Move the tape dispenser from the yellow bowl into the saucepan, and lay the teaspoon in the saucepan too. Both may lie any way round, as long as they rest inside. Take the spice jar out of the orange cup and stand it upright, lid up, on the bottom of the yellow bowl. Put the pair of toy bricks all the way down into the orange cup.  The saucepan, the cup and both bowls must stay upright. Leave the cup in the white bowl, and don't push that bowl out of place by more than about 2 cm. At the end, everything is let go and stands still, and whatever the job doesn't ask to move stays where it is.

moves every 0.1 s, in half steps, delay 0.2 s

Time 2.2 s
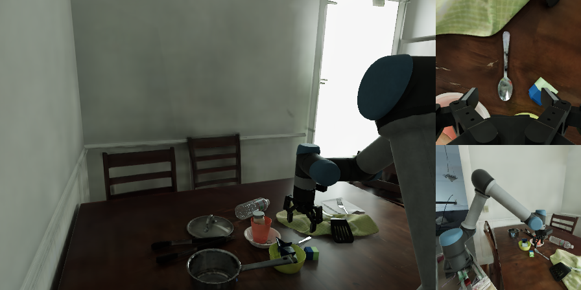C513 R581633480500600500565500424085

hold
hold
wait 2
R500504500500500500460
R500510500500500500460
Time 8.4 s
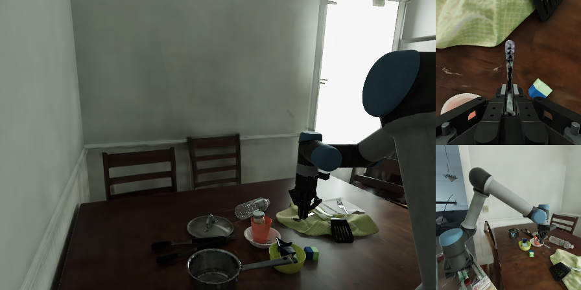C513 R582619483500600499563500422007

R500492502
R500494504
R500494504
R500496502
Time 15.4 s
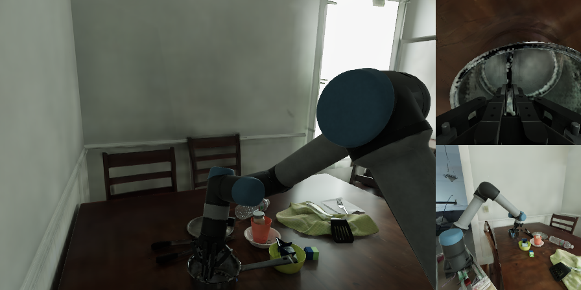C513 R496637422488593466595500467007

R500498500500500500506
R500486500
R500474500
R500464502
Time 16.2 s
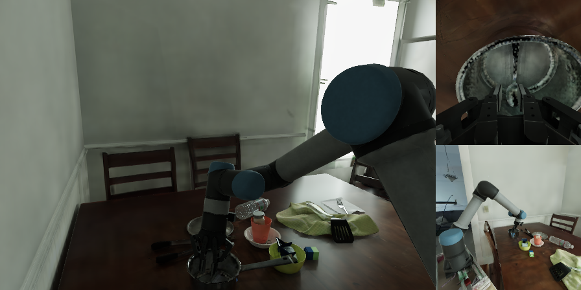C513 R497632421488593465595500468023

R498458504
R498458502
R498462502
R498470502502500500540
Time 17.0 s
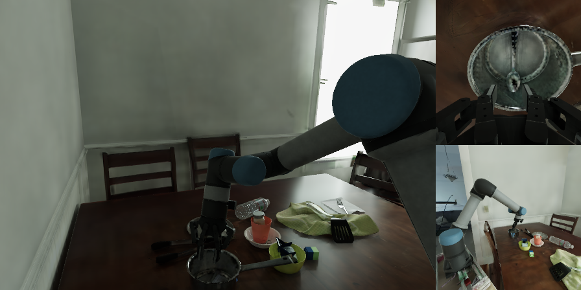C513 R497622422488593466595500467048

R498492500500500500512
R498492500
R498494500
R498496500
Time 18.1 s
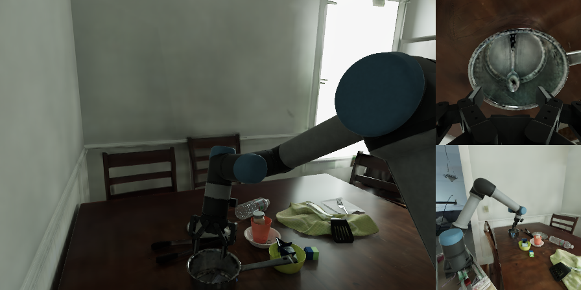C513 R498621424488594467593499464072

R615506572514564481500
R629508574514572479500
R637506571514576477500
R642504567514578479500
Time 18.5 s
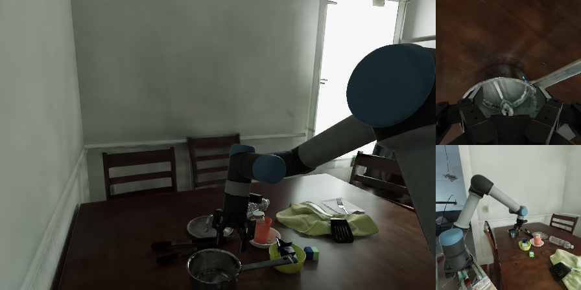C513 R519622437490597480571493430072

R641502557514576481500
R636504548514574483500
R623502537514566485500
R606502527513556489500
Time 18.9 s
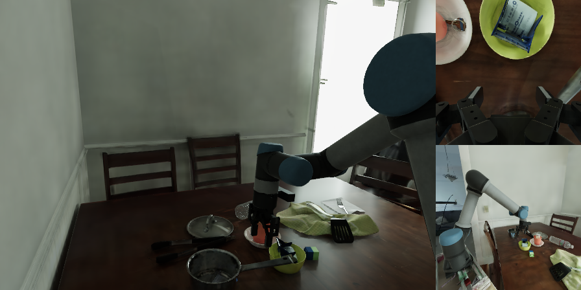C513 R540623446494599491535493407072

R581500516509542493500
R551500509507528495500
R524500504502512498500
R508502501
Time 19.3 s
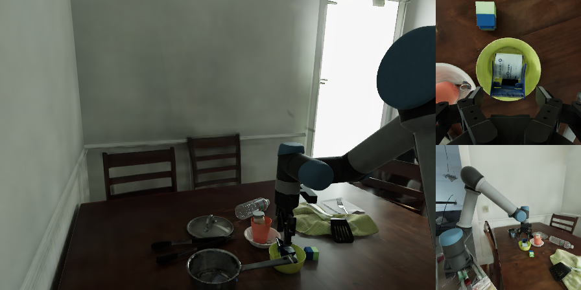C513 R558623451499600499502499400072

R504502500
hold
hold
hold
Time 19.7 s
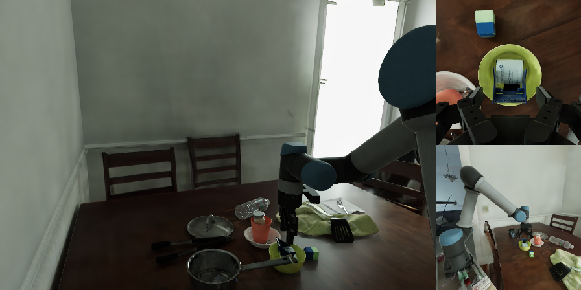C513 R560623451500600500499500400072

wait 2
R500510500
R500518500
R498522500
R498520498
R500520498
R500520498
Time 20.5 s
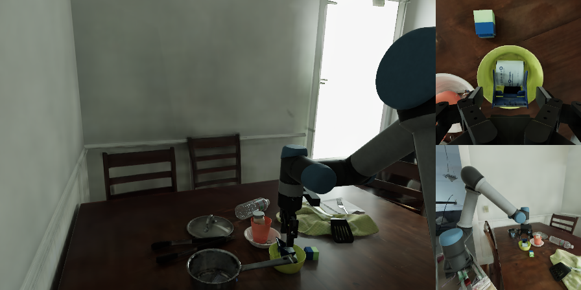C513 R560626452500600500499500400072

R498520500
R498518498
R498518498
R498516498
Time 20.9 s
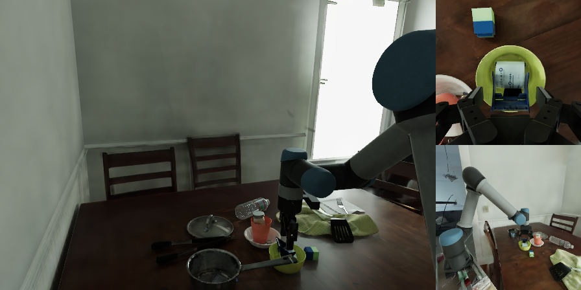C513 R560628452500600500499500400072

R498514498
R498514498
R498512496
R498512498
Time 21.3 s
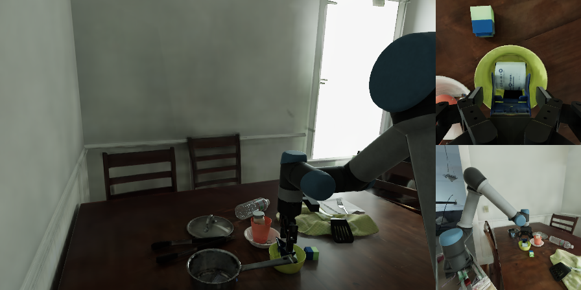C513 R560630452500600500499500400072

R498512498
R498512498
R498510498
R498510498
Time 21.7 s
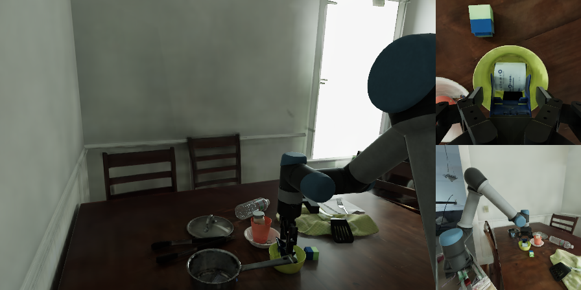C513 R560631452500600500499500400072

R498510498
R498510498
R498510498
R498512498
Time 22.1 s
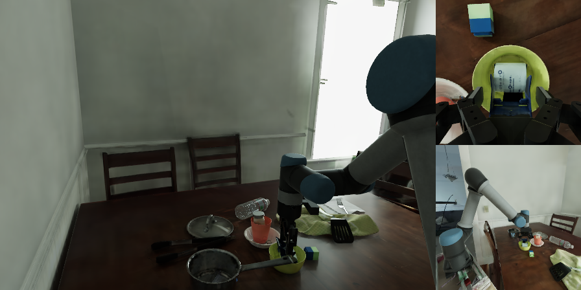C513 R560632452500600500499500400072

R498512498
R498512498
R498510498
R498508496
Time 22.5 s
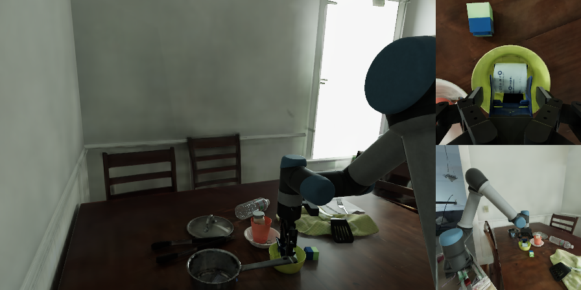C513 R560633452500600500499500400072

R498504496
R498504498
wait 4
R500500500500502500460
R500500500500502500460
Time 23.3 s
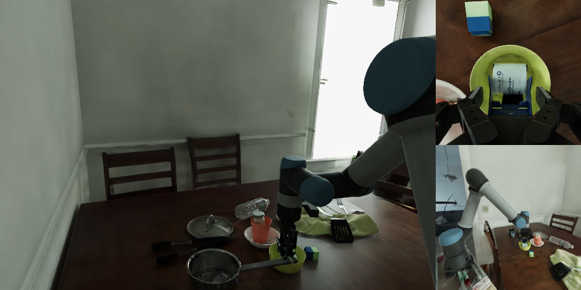C513 R560634451500600500499500400072

R500500500500500500460
R500500500500500500460
R500500500500500500460
R500500500500500500460
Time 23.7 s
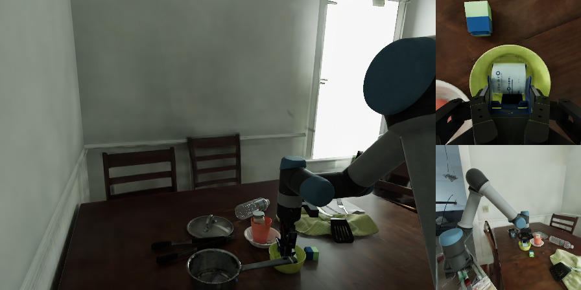C513 R560634452500600500499500400051

R500488500500500500460
R500476500
R500466500
R500464500
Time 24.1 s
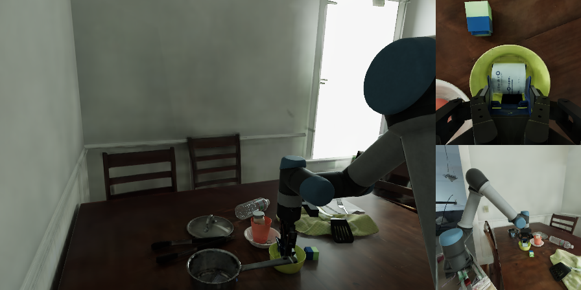C513 R560633451500600500499500400050

R500462500
R500466502
R500466502
R500466502
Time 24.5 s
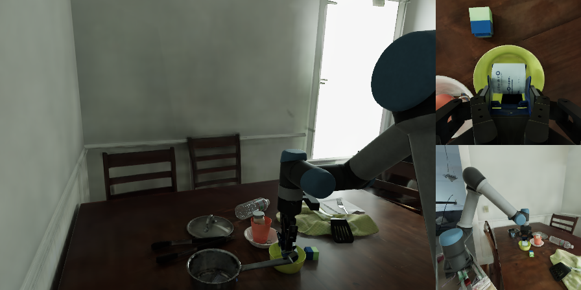C513 R560627451500600499499499400050

R500460502
R500460502
R500460502
R500466502
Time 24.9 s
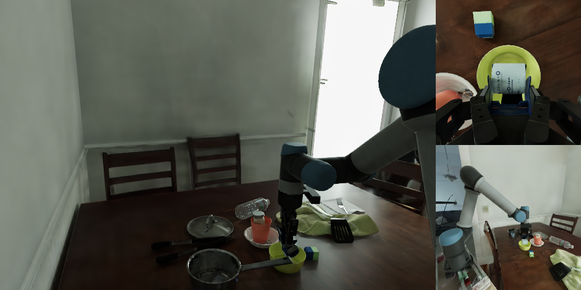C513 R560621451500600499499499400050

R500478502
R500488502
R500494502
R500494502
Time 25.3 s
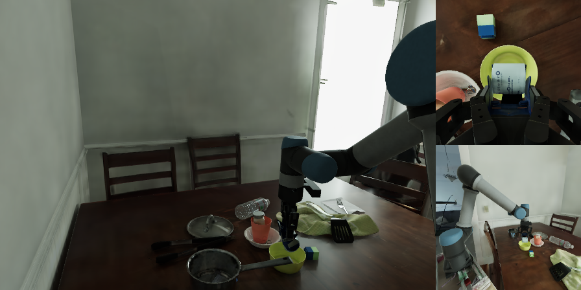C513 R560618451500600499499499400050

R500494502
hold
hold
hold
hold
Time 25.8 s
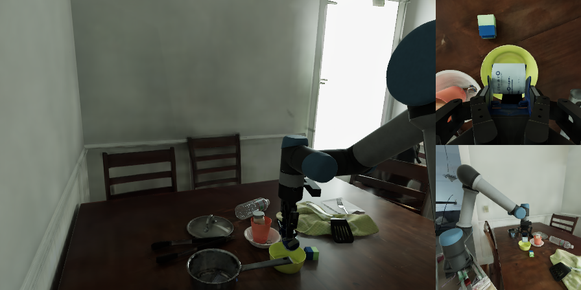C513 R559617451500600500498500400050

hold
R492498497
R467494491500506500490
R430486477500512500490
R395478463500516500490
R371474446500520500490
R356472433500522500490
R349472420498524500490
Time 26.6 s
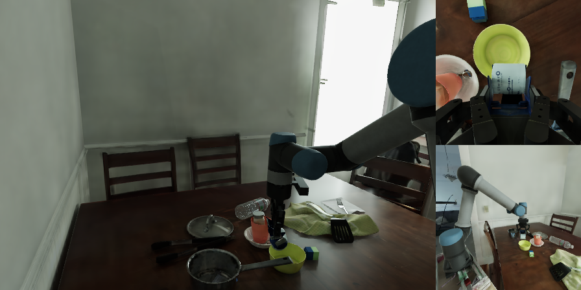C513 R543613446499600500490500401050

R354472410498524500490
R367474408498522500490
R389478412500520498490
R415484429500514498490
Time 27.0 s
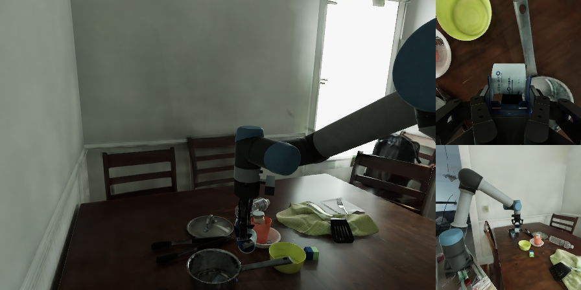C513 R517607431499600500475500403050

R447492452498510498490
R476500479
R495506493
R500508500
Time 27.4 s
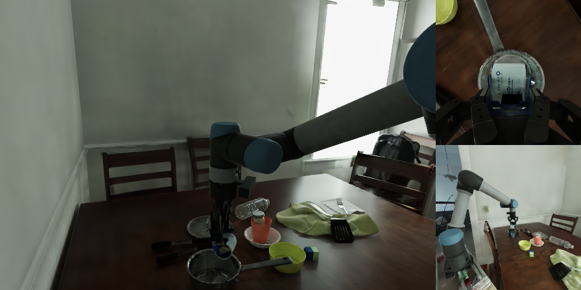C513 R505604421500600500468500405050

R500508498
R500506500
R500506498
R500504500
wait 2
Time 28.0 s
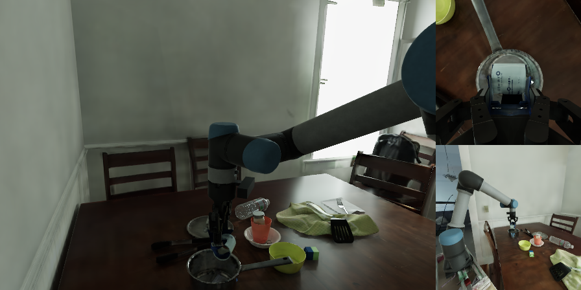C513 R505604421500600500468500405050

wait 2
R500512500
R500524500
R500532500
R502532500
R502534500
R500534498
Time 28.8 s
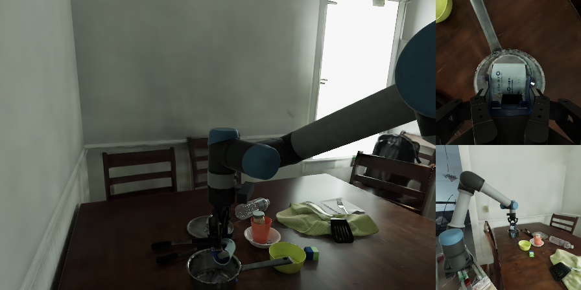C513 R505608421500600500468500405050

R500534500
R500530500
R502530500
R502532500
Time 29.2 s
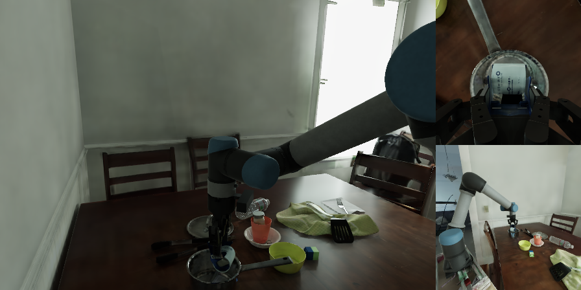C513 R505614421500600500468500405050

R502532500
R500532500
R500528500
R500526500
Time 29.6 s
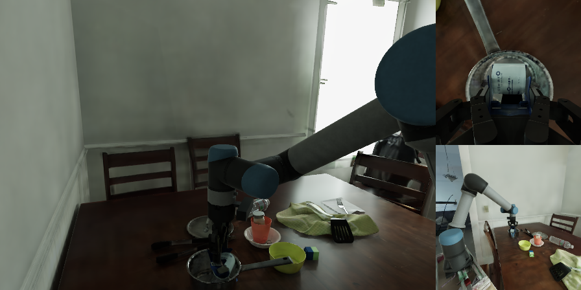C513 R505620421500600500468500405050

R502522500
R502520500
R502518500
R500518500
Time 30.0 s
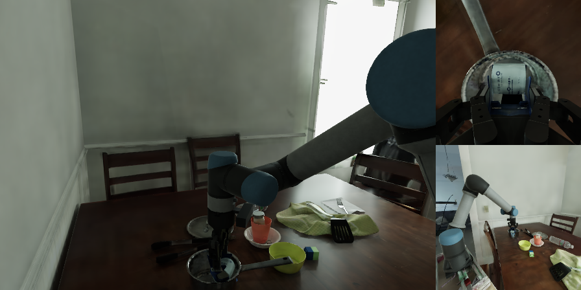C513 R505624421500600500468500405050

R500516500
R500514500
R502512500
R502512498
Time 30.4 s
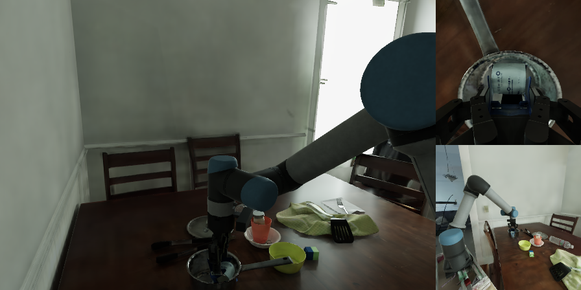C513 R505627421500600500468500405050

R500512498
R500510500
R500510500
R500508500
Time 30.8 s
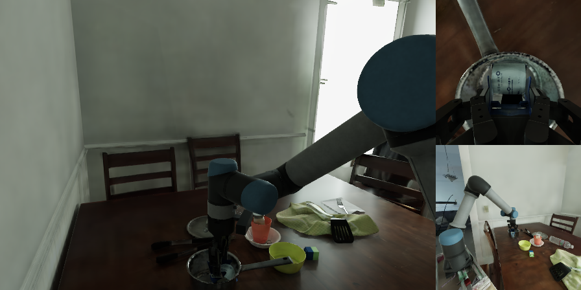C513 R505629421500600500468500405050

R500508500
R500506500
R500506500
R502506500
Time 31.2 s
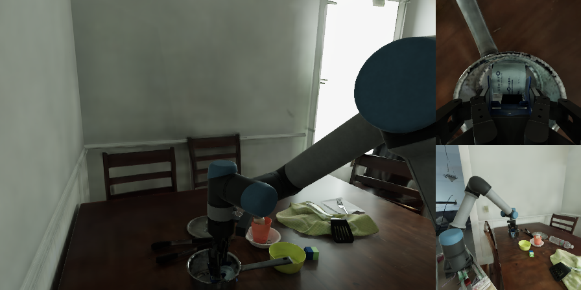C513 R505630421500600500468500405050

R502508500
R500508498
R500508500
R500506500
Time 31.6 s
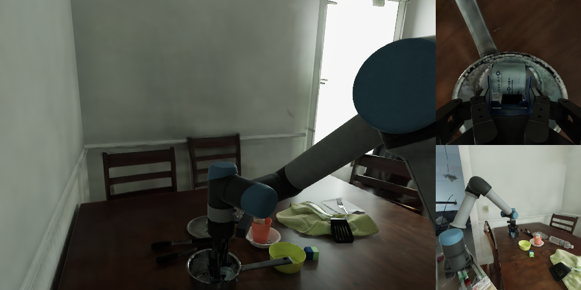C513 R505631421500600500468500405050

R502506500
R502506500
R500506500
hold
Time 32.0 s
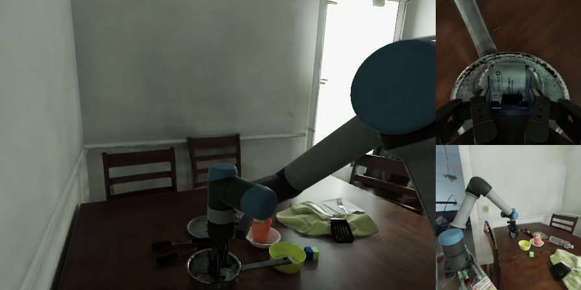C513 R505632421500600500468500405050

hold
hold
hold
R500500500502500502514
R500498500502500500513
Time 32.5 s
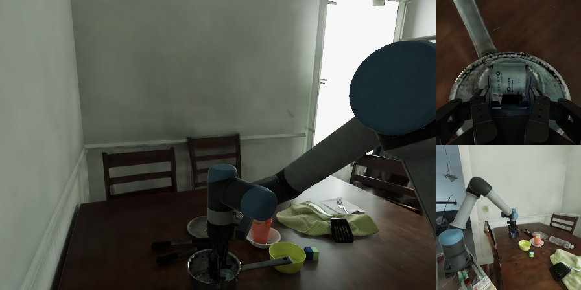C513 R505633421500600500468500405050

R502498500500500500513
R500494500500500500508
R500486500
R500474500
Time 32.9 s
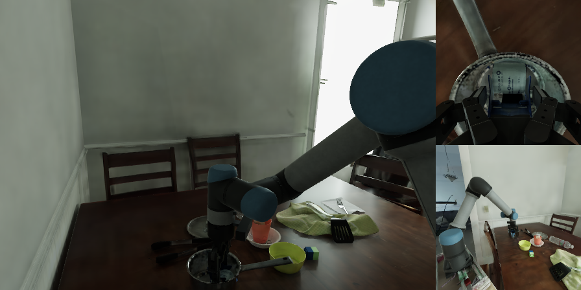C513 R505633421500600500468500405063

R500464500
R500462500
R500460502
R500462502
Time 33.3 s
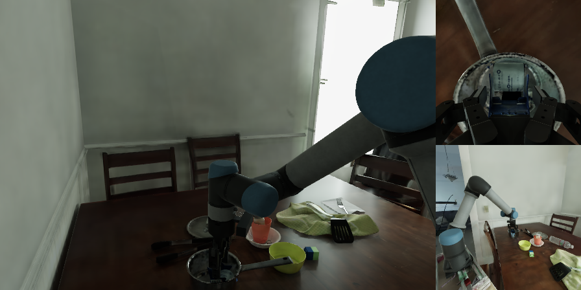C513 R506628420500600500468500405063

R498470502
R498478502
R500484502
R500486502
